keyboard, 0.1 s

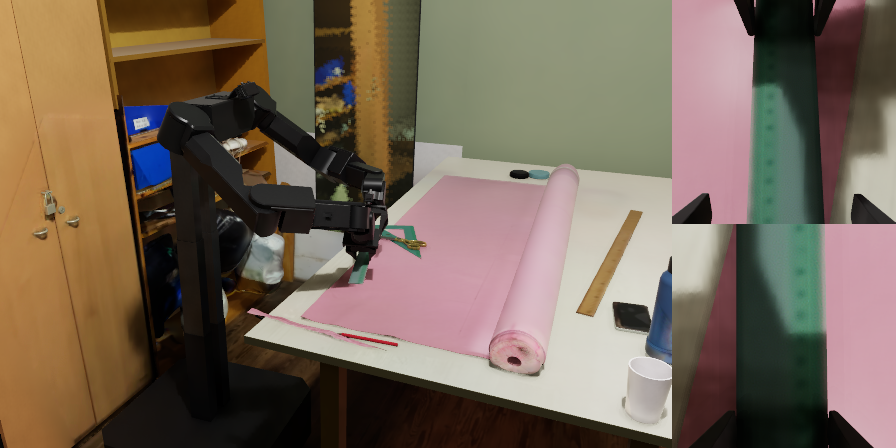R 80 720 1694, 8 88 47, 98 0 -18, 40. L 102 699 1813, -12 74 -66, -98 0 17, 63. Camera 796, 0 34 94, 100 0 0

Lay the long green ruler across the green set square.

R> x3
